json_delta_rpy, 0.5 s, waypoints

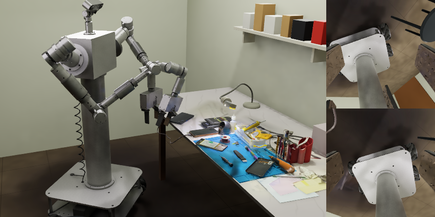R 404 -60 102, 0 0 -100, -29 -96 0, 78. L 481 -107 103, -32 -23 -92, -21 -93 30, 78. Base. Camera 1017 -1811 839, -28 90 -34, 95 30 0

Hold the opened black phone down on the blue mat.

{"right": {"position": {"x": -0.2, "y": 0.1, "z": -0.1}, "rotation": {"roll": 0.0, "pitch": -0.1, "yaw": 0.0}}, "left": {"grip": 0.99}, "base": {"forward": 24.7, "left": -2.1, "turn_left": 0.0}}
